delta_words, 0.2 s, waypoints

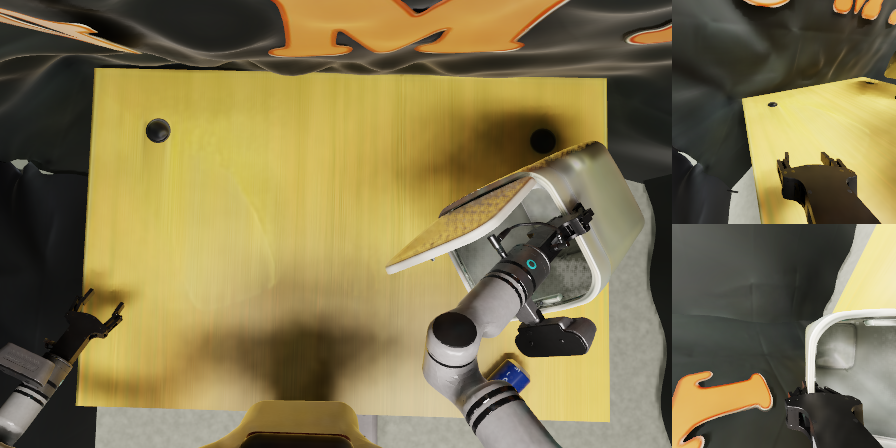R 345 718 55, 69 52 51, -46 85 -24, 10. L -486 1023 -108, 33 59 74, 91 1 -41, 64. Camera 1134, 0 100 5, 100 0 0

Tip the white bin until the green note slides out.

R left 4 up 1 away 6 tipleft 5 close 10
